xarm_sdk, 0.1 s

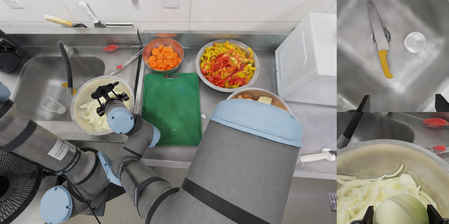R 424 208 347, 51 49 -71, 65 -76 -6, 73. L 573 712 408, 0 0 -100, -67 74 0, 88. Camera 152 -118 1020, 32 7 -94, 8 -100 -5
right.set_servo_cartesian([424.2, 208.3, 347.0, -174.9, -44.5, 36.7])
right.set_gripper_position(710)
left.set_servo_cartesian([572.7, 711.5, 407.8, -179.9, -0.2, -138.0])
left.set_gripper_position(850)

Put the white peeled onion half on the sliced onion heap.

right.set_servo_cartesian([418.1, 246.2, 320.5, -173.1, -50.9, 57.6])
right.set_gripper_position(330)
left.set_servo_cartesian([572.8, 711.4, 407.7, -179.9, -0.1, -138.0])
